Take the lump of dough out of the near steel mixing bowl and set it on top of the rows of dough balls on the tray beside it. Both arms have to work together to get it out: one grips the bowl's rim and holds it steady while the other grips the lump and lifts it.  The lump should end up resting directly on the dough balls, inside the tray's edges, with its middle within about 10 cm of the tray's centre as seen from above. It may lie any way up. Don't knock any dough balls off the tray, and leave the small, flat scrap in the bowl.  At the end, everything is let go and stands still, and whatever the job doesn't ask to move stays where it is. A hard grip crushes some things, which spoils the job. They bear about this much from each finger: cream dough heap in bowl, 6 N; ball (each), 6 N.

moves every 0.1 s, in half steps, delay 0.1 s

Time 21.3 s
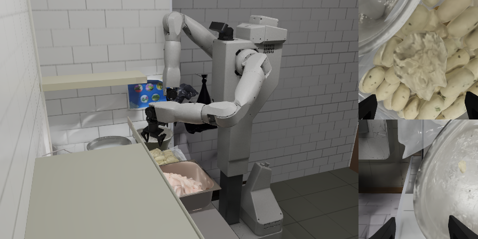C520 R486692724500600500406500466051e487531748 L461696665499598518586510451087e556633602

done
